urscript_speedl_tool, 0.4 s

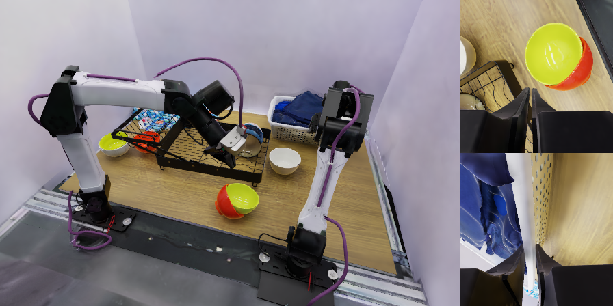R 332 552 797, 10 83 54, -20 55 -81, 13. L 9 476 512, 62 73 -28, -64 27 -72, 5. Camera 652, 0 65 76, 100 0 0

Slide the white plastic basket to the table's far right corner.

speedl(in_tool([0.110, 0.011, -0.008, -0.01, 0.02, 0.02]), a=5) # right
rq_move(255) # right
speedl(in_tool([-0.015, -0.020, 0.037, -0.06, -0.10, -0.47]), a=5) # left
rq_move(222) # left
